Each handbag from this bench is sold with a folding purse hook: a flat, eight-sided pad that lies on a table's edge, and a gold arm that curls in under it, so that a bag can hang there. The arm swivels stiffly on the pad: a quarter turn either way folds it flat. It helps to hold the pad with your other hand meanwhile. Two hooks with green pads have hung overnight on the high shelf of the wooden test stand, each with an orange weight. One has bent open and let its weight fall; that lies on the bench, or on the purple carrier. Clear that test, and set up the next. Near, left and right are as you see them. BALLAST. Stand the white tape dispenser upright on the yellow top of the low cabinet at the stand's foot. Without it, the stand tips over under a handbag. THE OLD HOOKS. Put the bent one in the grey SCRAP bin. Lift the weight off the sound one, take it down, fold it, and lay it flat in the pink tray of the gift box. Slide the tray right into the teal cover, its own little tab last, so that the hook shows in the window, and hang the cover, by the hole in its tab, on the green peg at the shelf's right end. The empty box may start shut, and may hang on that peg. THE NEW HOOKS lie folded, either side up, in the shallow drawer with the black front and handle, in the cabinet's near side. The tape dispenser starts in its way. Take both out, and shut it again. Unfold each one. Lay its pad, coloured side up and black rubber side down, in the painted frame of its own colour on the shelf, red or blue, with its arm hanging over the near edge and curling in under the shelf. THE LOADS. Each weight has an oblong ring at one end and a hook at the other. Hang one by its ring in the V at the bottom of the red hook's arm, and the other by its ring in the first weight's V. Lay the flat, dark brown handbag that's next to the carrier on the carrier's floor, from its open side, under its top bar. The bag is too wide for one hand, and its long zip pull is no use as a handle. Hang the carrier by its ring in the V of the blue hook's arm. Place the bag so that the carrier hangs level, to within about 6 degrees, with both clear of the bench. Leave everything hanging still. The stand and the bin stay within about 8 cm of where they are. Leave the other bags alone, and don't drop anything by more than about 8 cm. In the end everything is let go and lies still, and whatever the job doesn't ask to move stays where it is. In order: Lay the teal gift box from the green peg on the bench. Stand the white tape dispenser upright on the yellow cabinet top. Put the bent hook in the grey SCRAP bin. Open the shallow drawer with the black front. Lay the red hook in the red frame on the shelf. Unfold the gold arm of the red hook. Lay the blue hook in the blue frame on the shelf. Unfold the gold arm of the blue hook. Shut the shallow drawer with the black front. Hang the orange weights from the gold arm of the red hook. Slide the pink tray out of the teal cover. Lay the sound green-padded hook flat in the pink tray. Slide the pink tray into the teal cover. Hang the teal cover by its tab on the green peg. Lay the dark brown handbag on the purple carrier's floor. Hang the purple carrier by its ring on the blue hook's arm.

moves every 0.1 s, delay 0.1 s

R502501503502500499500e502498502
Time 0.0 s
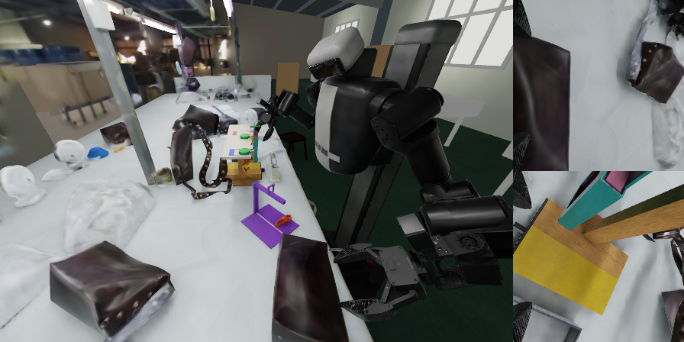C531 R500616531453582467445502584093e599592536 L542615315420557518520498598092e642596370

R506504512509498498500e506492507
R512506523517495495500e512484515
R518507532525492493500e516475522
R521505538532488491500e518467527
R522502539537483489500e518459530
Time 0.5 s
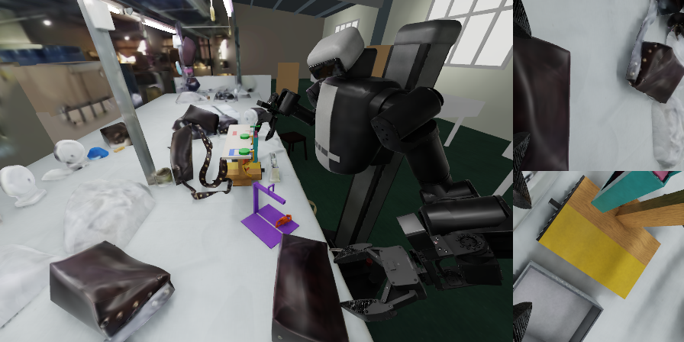C531 R506618546463593499434475571093e603581544 L542615315420557518520498598092e642596370

R520497535539478488500e514452532
R516493527540473486500e508447533
R510492516539469485500e500445532
R505494501537464485500e492445529
R503499486533461485500e486448525
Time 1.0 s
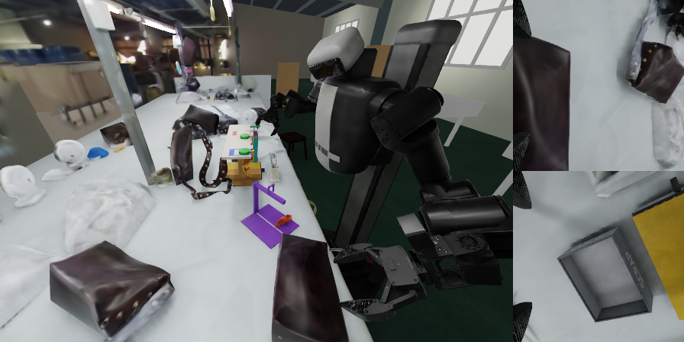C531 R509613557468584543409460510093e604560557 L542615315420557518520498598092e642596370

R503505472528460484500e479453522
R505511462524461485500e473460518
R508515455519462486500e471468514
R514519452514465487500e472474510
R516518454510469489500e475481507
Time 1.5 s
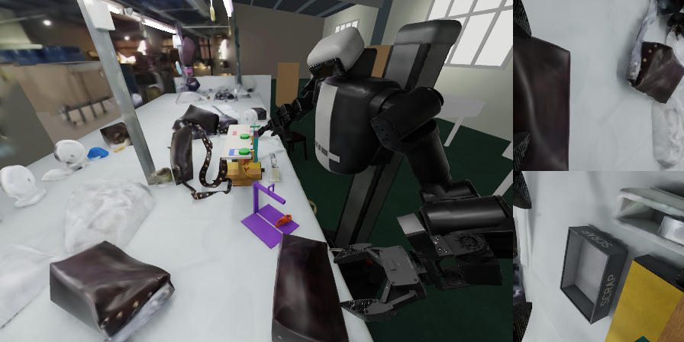C531 R510616539451572549422490438093e593542566 L542615315420557518520498598092e642596370

R519518459506474490500e478487505
R516513469503481493500e484491503
R511508481502489496500e490496502
R505503492501496498500e495500501
R503502497
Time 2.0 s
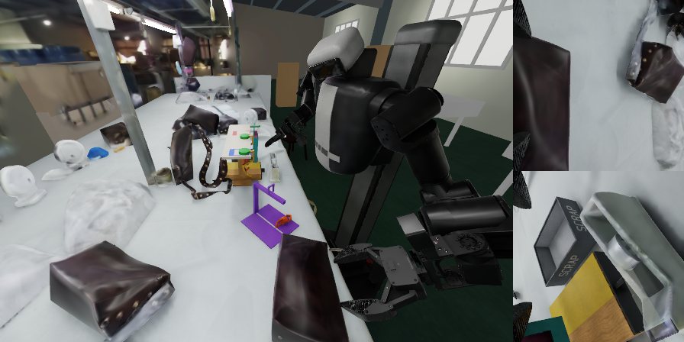C531 R517622526446574540442502418093e586537568 L542615315420557518520498598092e642596370

hold
hold
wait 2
R498499500500499501500e501498500
R495496499500496503500e499493500
R491492497501493506500e496488501
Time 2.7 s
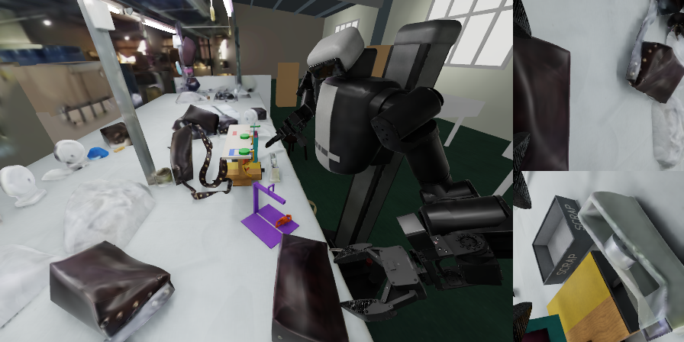C531 R515621525443573538445500417093e584536568 L542615315420557518520498598092e642596370

R490490494502490508500e493486501
R490490488501488508500e490485501
R492491484500487507500e489484500
R494491481499486507500e489486500
R497493483499488505500e490489500
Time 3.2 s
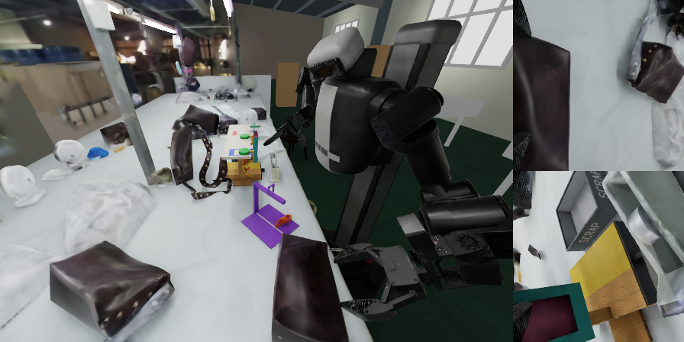C531 R509614518426563524464492407093e581530568 L542615315420557518520498598092e642596370

R501498489500493502500e493494500
R501500496e497499500
hold
hold
hold
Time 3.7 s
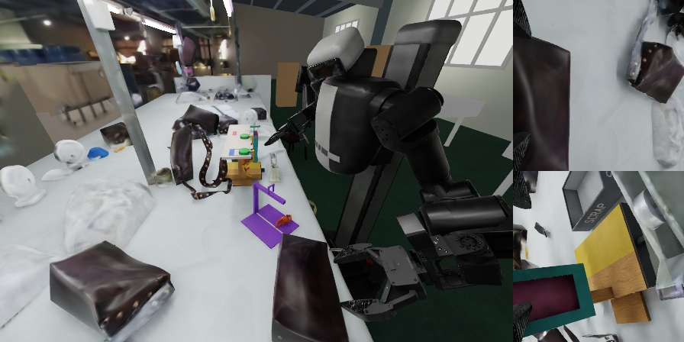C531 R510614515423561519470492405093e580527568 L542615315420557518520498598092e642596370

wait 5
R492493493502494504500e504498500
R477480477505480512500e514493498
R472474467509470516500e522490497
R481481476510477512500e520492497
R492491491505490506500e510498499
R498497498501498502500
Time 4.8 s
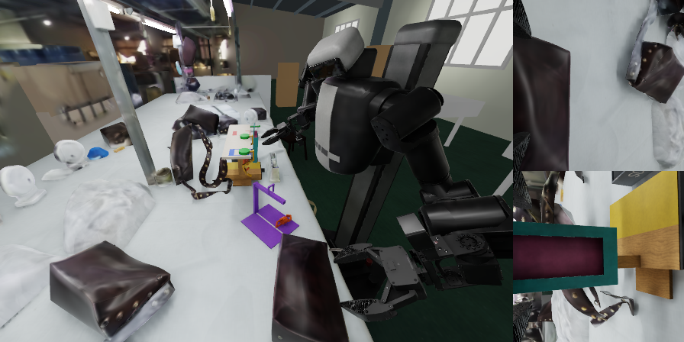C531 R501605503411545495505499400093e586524567 L542615315420557518520498598092e642596370

hold
hold
hold
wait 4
R494502499
R489505499
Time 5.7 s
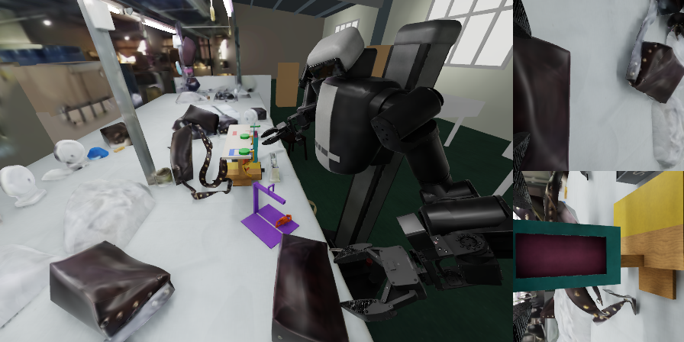C531 R500606503411546496505500400093e585525567 L542615315420557518520498598092e642596370

R485506500
R485506500
R490503500
R492501500
R492503501
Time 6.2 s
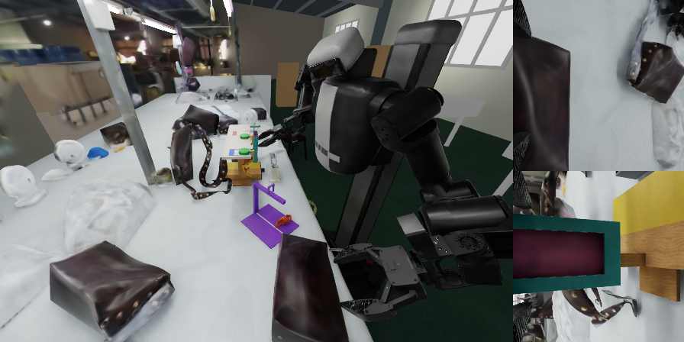C531 R495609503411545496505500400093e581529568 L542615315420557518520498598092e642596370

R491503501
R493502501
R495501500
R497501500
R498500501500500499460
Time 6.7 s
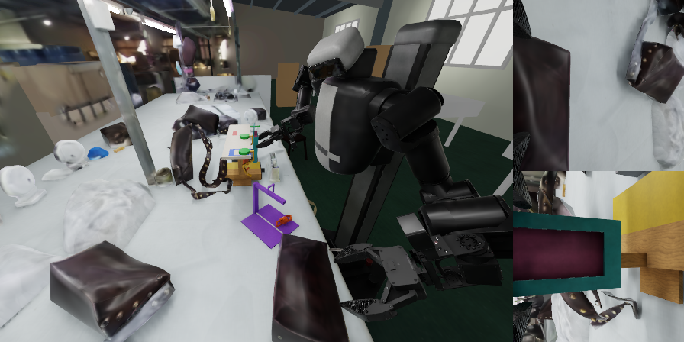C531 R493610503411546496505500400091e579530568 L542615315420557518520498598092e642596370

R499500501500500499460
R498498500500500500460
R499498500500500501460
R499498500500500501460
R500499500500500500460
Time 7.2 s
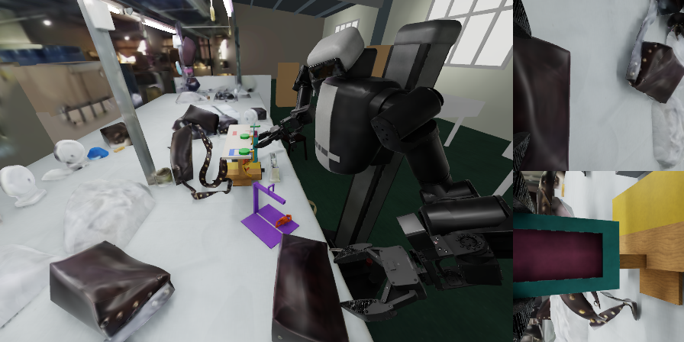C531 R493610503411546496505500400080e580530568 L542615315420557518520498598092e642596370

R500497500
R499493500
R501492500
R503494500
R505497500
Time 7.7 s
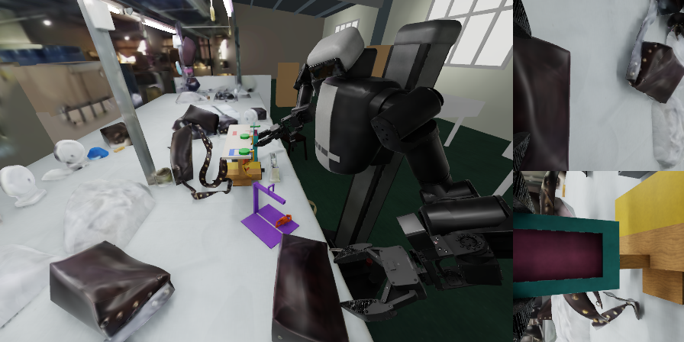C531 R493608503411546496505500400080e581528568 L542615315420557518520498598092e642596370

R505499500
R507500500e498496500
R508500500e498495500
R510501499
R511500500
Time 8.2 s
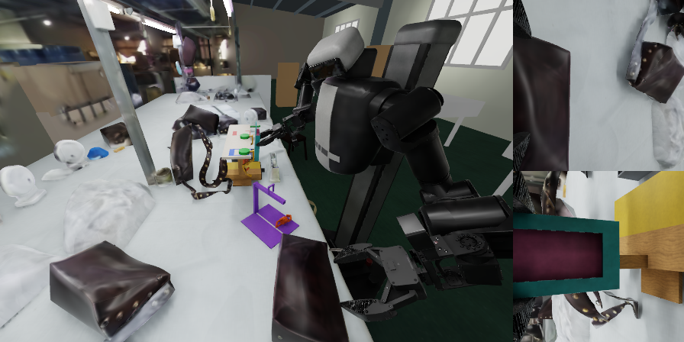C531 R496607503411545496505500400080e582527568 L542615315420557518520498598092e642596370

R512501501
R510501501
R509501500
R509500500
R508500501
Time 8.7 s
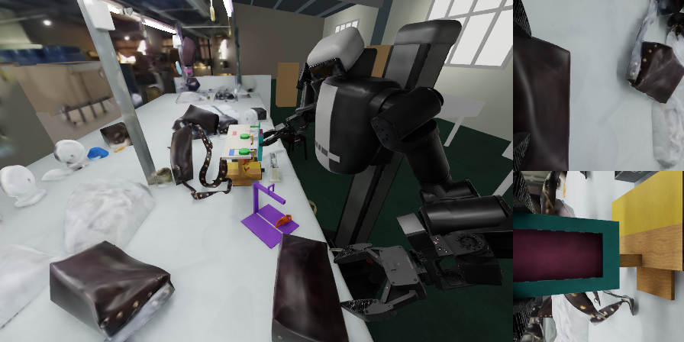C531 R501607503411546495505500400080e583525567 L542615315420557518520498598092e642596370

R507500501
R507500501
R506500500
R506501501
R505500500
